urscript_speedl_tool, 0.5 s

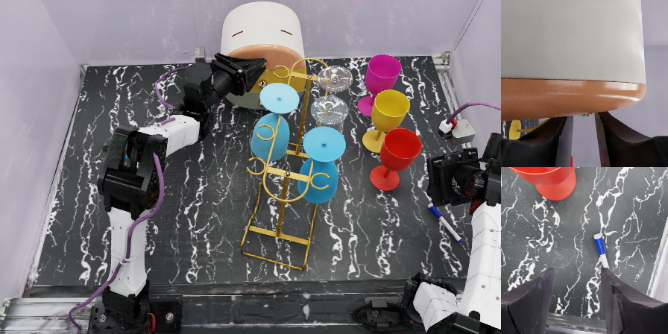R 383 781 403, -7 76 65, 98 -8 20, 47. L -1 741 729, 60 2 80, 0 -100 2, 22. Camera 951, -3 86 51, 100 3 0

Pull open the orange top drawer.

speedl(in_tool([-0.091, 0.070, 0.044, 0.16, -0.23, -0.14]), a=5) # right
rq_move(127) # right
speedl(in_tool([-0.005, 0.002, -0.006, 0.00, 0.00, -0.01]), a=5) # left
rq_move(255) # left
